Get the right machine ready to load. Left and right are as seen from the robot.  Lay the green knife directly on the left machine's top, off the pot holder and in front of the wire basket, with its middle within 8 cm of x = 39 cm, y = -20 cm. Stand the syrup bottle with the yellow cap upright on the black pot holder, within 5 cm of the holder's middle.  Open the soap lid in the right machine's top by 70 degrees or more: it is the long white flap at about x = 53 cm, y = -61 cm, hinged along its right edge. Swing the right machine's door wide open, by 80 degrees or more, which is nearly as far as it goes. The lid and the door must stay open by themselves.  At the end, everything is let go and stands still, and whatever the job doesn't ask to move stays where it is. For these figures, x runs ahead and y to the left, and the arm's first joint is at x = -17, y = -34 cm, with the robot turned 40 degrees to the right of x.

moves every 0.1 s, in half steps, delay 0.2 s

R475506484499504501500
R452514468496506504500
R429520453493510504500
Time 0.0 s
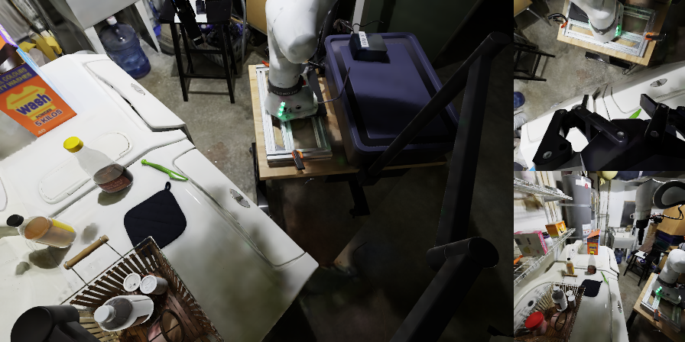C564 R464597384513596523537517409084e557542425

R417522443493512504500
R412522437491514502500
R410522435491514502500
R409520434490516504500
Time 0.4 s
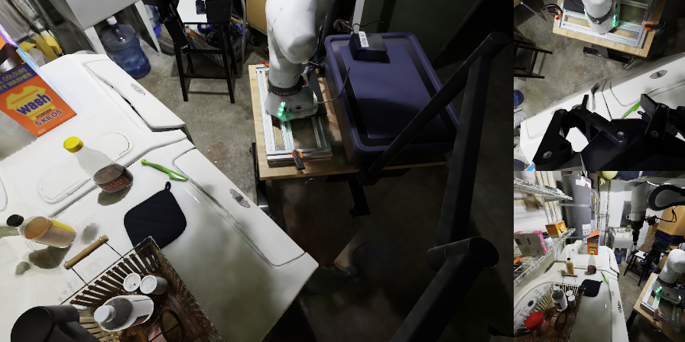C564 R455600379511597520534515407084e551540423

R412520434490516504500
R412518434490514504500
R415518434490514504500
R413518433488514505500
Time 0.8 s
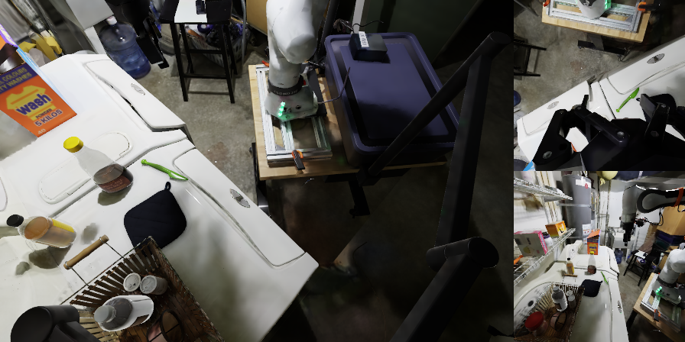C564 R443604371510598516528513405084e539537420

R413518436488516505500
R413520436490516506487
R412520437491514505487
R412520437491514505488
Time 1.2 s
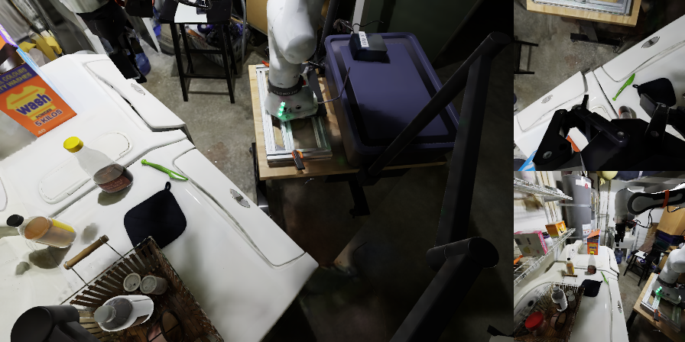C564 R431608362508599511522509403083e528536417

R410522438493514507500
R407522441493514507500
R407522444494514508500
R407522444494514508500
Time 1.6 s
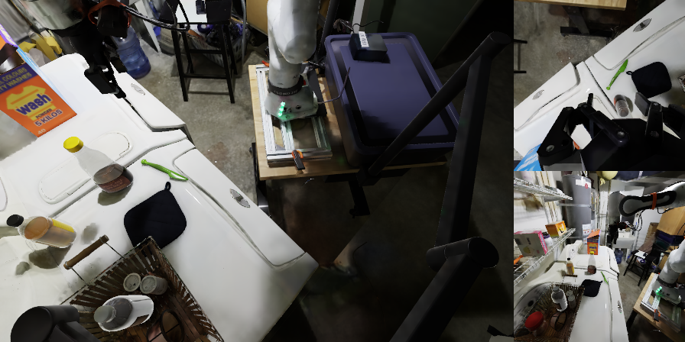C564 R420612353506600506516505401070e517537414

R406522442494514508500
R407522444494514508500
R406522442494514508500
R407524441495512510500
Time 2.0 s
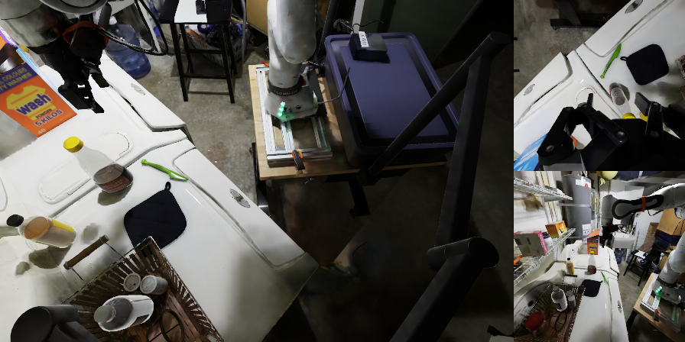C564 R408615346503600502509502400070e506539411

R414522443495512510500
R433516452495510507500
R444516459495508507500
R451514466497508505500
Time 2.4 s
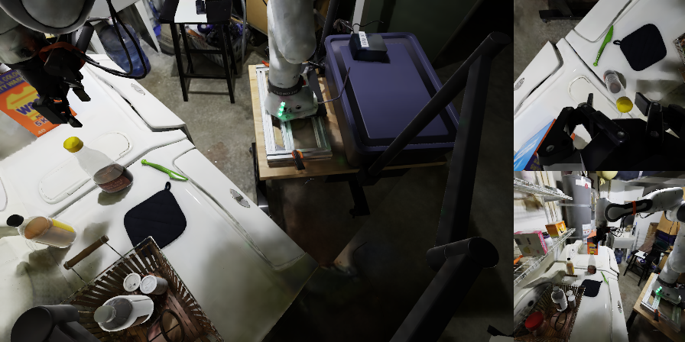C564 R397619339500600499504499400070e496543409

R455514471498506507500
R460514474500506506500
R466512477500504506500
R471510480500504506500
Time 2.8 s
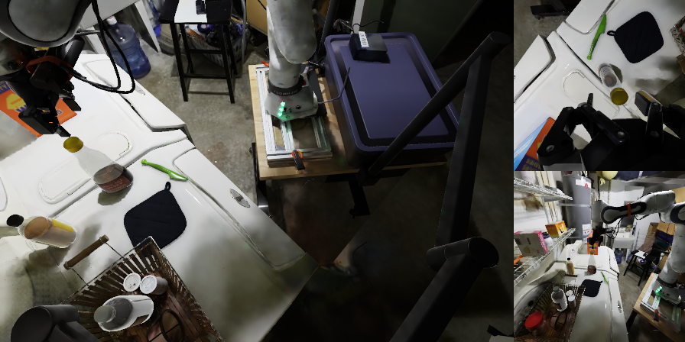C564 R391622335498600497501497400070e490546407

R474508483500504506500
R474506486500504506500
R475506487500504506500
R477506489500504506500
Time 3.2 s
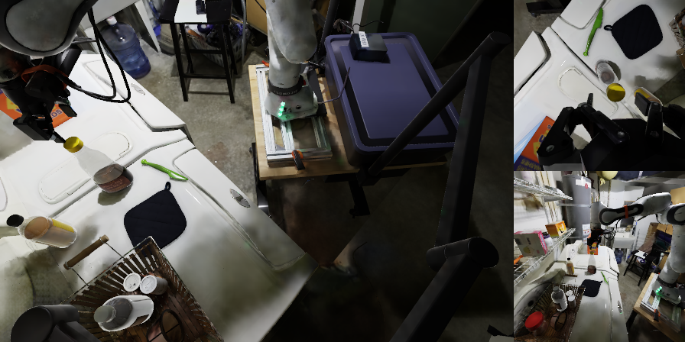C564 R388624332497600496500496400070e487547406

R481504490
R486502494
R488500495
R489498497
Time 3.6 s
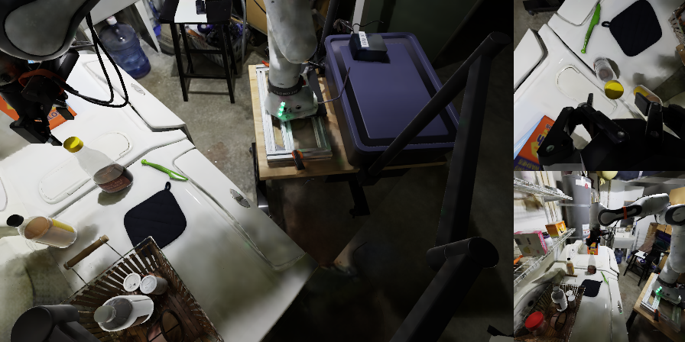C564 R387625331496600496500496400070e486548405

R490498498
R490498498
R493500498
R494500500
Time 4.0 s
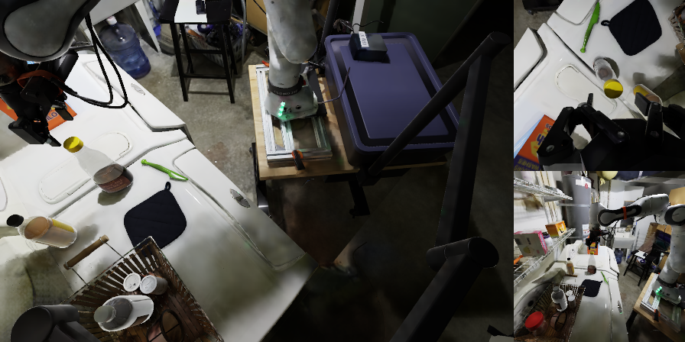C564 R386624331495600496499496400070e486548405

hold
hold
hold
hold
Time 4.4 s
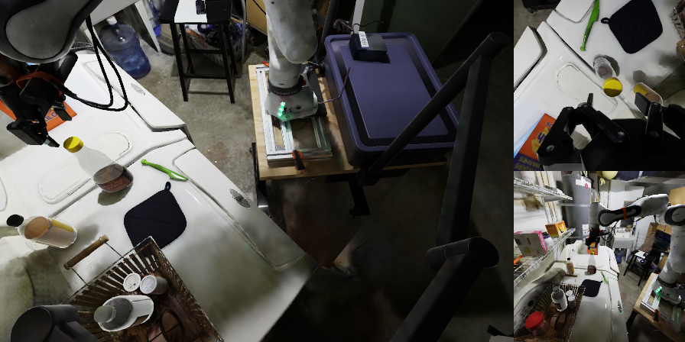C564 R385624331495600496499496400070e486548405

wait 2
R500530494
R502560490
R502564490
R503572495
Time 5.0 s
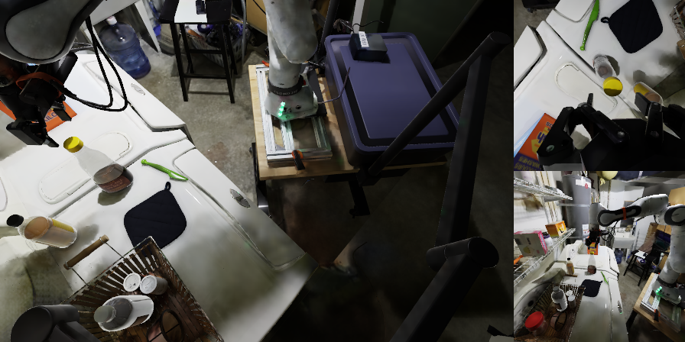C564 R385626330494600496499496400070e485549405

R504566499
R505546503
R507534505
R508524506
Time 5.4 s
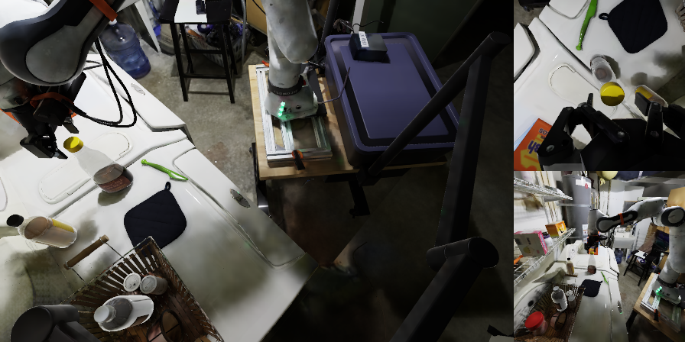C564 R384636328495600496499496400070e482551404

R508516506
R509510508
R509506508
R508504509
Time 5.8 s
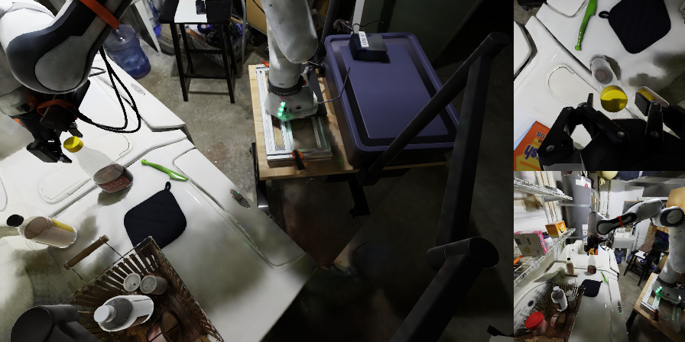C564 R384639328495600496499496400070e482551403

R508504509500502500460
R508504509500500500460
R508502506501500499460
R508500506500500500460
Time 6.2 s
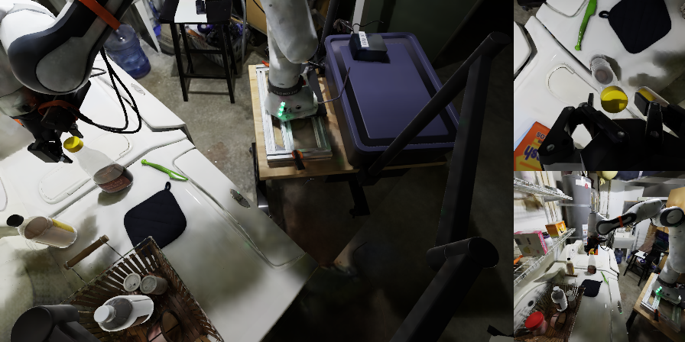C564 R384640328495600496499496400060e482551403

R507496505500500500460
R505496506500500500460
R504496502500500500460
R503496497500500500460
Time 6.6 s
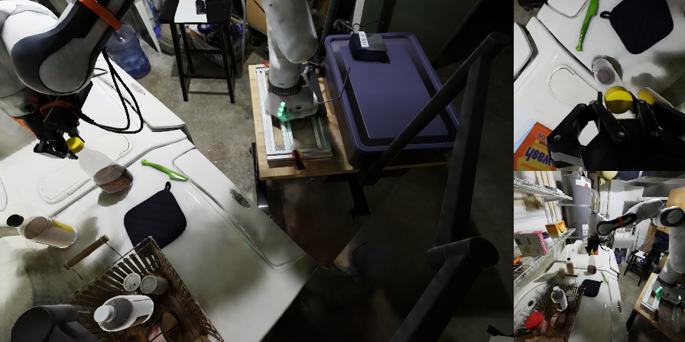C564 R385640329495600497499497400041e482551403

R503498497500500500461
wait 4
R500468497
R500438497
R500438500
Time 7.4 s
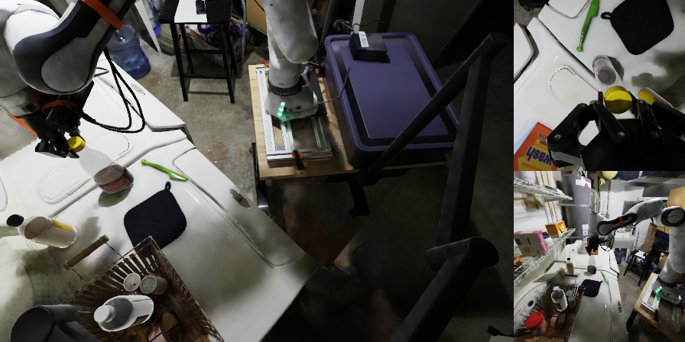C564 R385640329495600497499497400040e483550404

R499446501
R500464503
R500478503
R499486501
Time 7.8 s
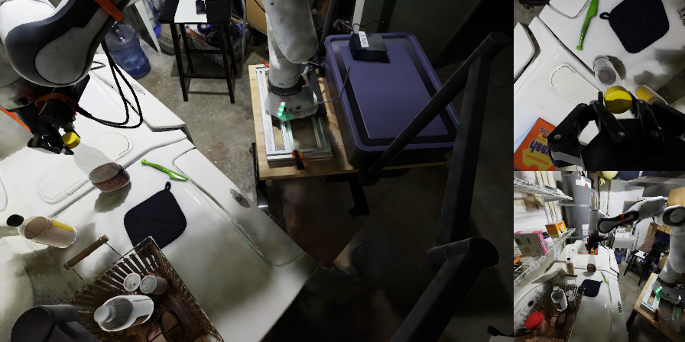C564 R385634329493600497499496400040e484549404

R499486501
R496488498
R495490497
R496496496
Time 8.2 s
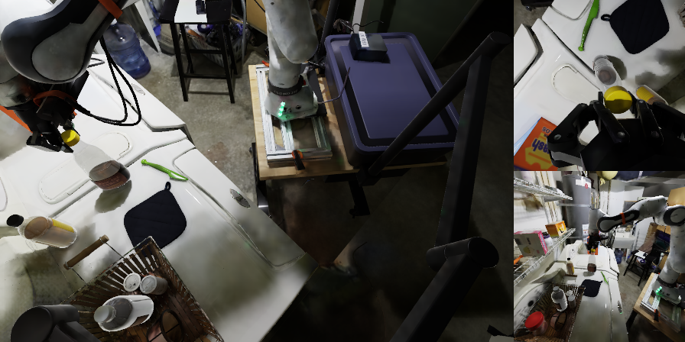C564 R386632330494600498499497400040e484549404

R496502496
R496506496
R497506497
R499504499
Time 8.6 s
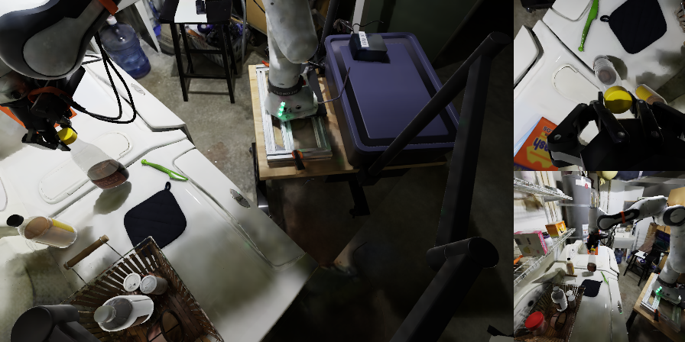C564 R385632329495600497498497400040e484550404

hold
hold
hold
hold
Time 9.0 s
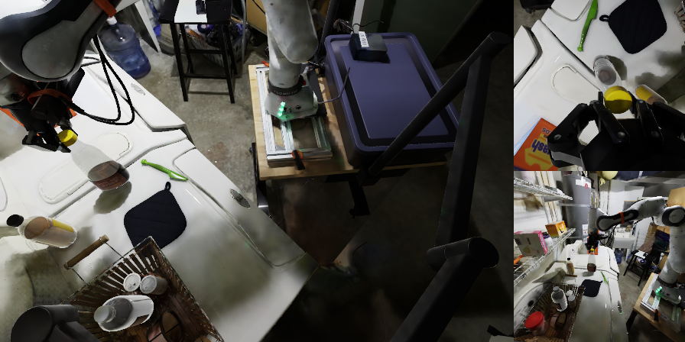C564 R385632329495600497498497400040e483550404

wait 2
R524498479500502500490
R542496457
R557494441500506500490
R570494435500510500490
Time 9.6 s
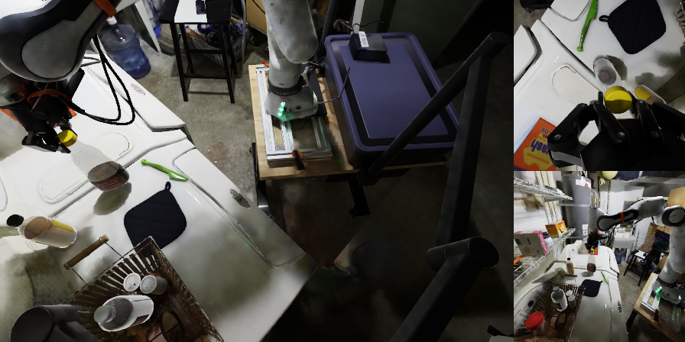C564 R386632327495600496499496400040e484550403

R574494436501514501490
R574494445503514500490
R575496449504514502490
R576498453504514502490
